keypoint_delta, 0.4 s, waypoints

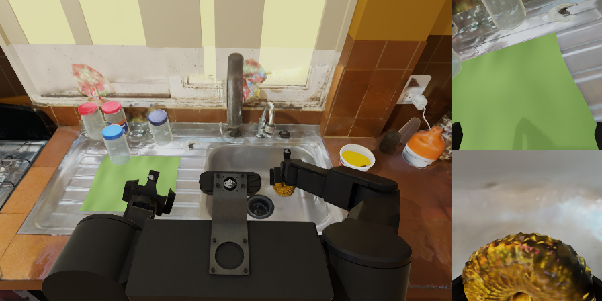R 242 875 733, 2 93 36, 100 0 -5, 81. L -222 691 557, -2 38 92, 95 29 -10, 99. Camera 907, 0 69 73, 100 -1 0

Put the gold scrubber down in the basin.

R499503500479502495517502497 L489492500506505492506511500
